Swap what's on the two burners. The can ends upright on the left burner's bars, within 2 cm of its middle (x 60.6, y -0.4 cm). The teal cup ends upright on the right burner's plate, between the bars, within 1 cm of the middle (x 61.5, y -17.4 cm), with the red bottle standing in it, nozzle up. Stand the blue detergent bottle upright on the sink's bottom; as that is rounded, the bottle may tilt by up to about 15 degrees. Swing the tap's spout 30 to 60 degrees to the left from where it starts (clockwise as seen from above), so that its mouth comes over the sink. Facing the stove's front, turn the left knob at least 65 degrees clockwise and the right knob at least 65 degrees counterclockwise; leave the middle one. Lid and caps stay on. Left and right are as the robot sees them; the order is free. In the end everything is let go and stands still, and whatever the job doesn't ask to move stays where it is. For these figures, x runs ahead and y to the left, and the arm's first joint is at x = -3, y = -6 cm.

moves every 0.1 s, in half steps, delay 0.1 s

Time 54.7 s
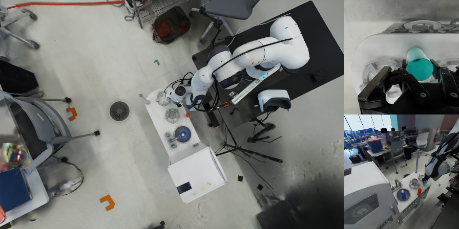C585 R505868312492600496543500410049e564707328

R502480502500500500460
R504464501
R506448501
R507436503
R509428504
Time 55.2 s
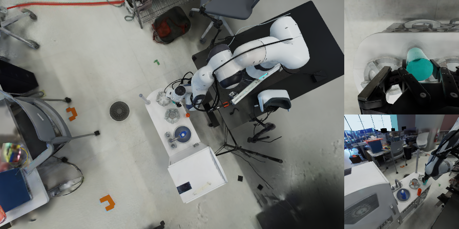C585 R505864312492600496543500410049e563704328

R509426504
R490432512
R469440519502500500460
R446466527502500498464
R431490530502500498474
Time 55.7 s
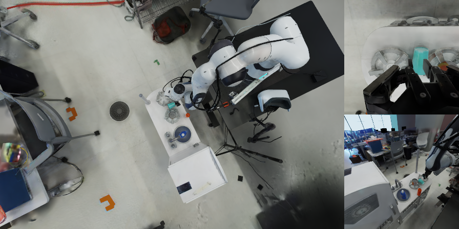C585 R501854313492600496543500410022e563695328

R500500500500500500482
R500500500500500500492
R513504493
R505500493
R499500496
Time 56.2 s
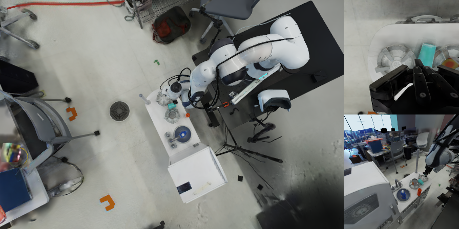C585 R499852315493600497542501409000e563694329

hold
hold
R491512486494504491540
R482524473488510480540
R474532462484512473540
R463538461480514471540
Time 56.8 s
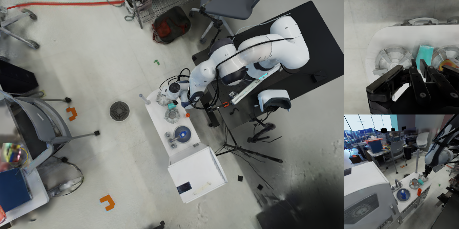C585 R499852313499600496541497409018e563695330

R460544465481514475533
R465544470484512481523
R470544471485510485514
R474540471487510486500
R476536470487510488500
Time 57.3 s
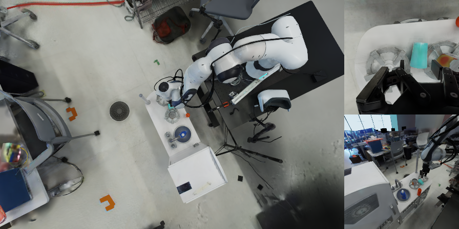C585 R496856310513599489534485407056e561703335

R476532470487510488500
R476530470485510489500
R476526474486508491500
R480522480489508494500
R482518483491506496500
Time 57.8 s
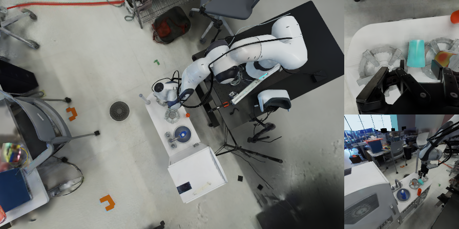C585 R494859307520597485530480407056e562711336

R487516484491504498500
R489512484492504500500
R489512486492504500500
R490508490494504499500
R491504496
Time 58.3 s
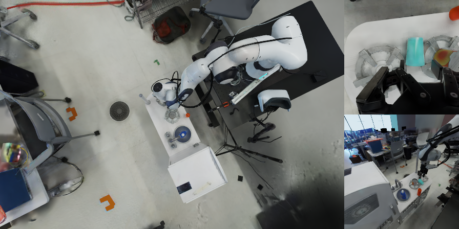C585 R493861306521596483527478406056e562714337

R491502498
R496498499
hold
hold
hold
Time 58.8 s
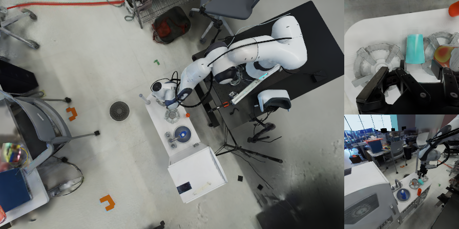C585 R492861305521596481526476406056e562717337

hold
hold
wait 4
R506514499
R510528498
R513542495
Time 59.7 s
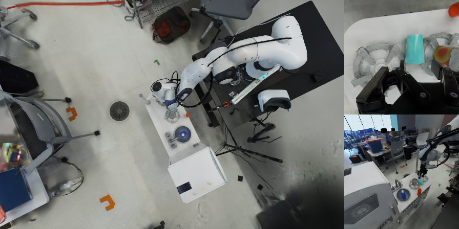C585 R492861305521596481527476407056e562717337

R511550492
R502542489
R496540489
R491536487
R489530488
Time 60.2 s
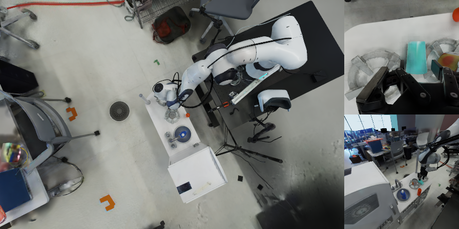C585 R496867305522596481527475407056e563722337

R492528489
R492526489
R492524489
R494524489
R494526489
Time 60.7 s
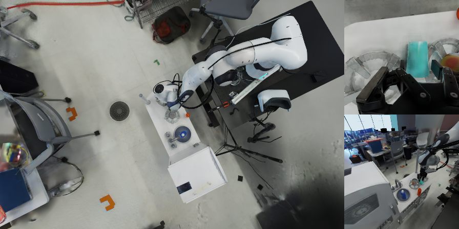C585 R496871304522596481527475407056e565726337

R494524489
R494520491
R493514493
R493510495
R491508496
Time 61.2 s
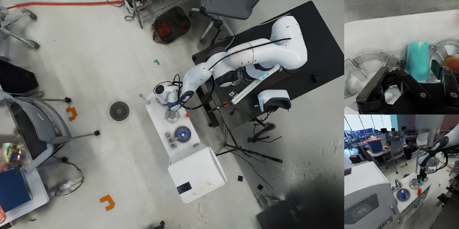C585 R496873303522596481528475407056e566729337

R491508496
R493506495
R495506497
R498504498
hold
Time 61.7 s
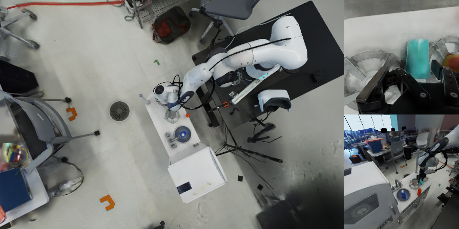C585 R495874302521596481527475407056e567731336

R501502504
R503502504
R503502505
R503502505
R503502505
R503502505
R503502504
R503502504
R503504505500500502460
R503504505500500502460
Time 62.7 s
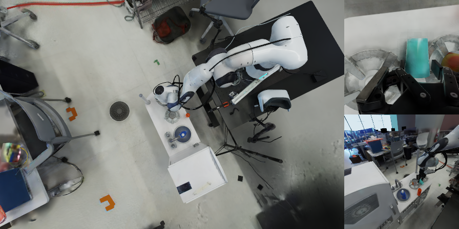C585 R495874302521596481527476407054e567732336

R503504504500500500460
R505506503500500500460
R505506503500500500460
R505506503500500500460
R505506503
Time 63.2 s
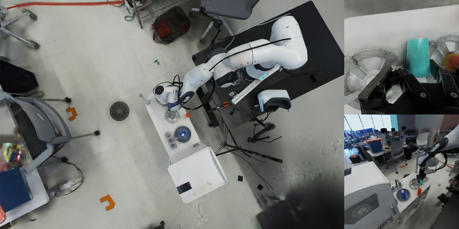C585 R495874302521596481527476407047e567731336

R505506503
R505492503
R503480504
R504466507
R502450510
R495426515
R486402519
R479384525
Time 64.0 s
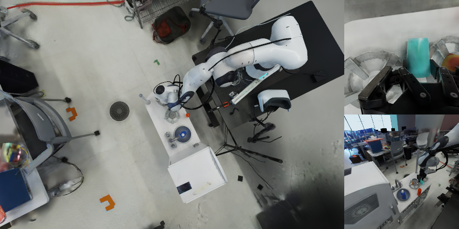C585 R495872304520596482526477406047e565727336

R479374527
R484380524
R492388522
R503416514495496497490
R509438506495494497490
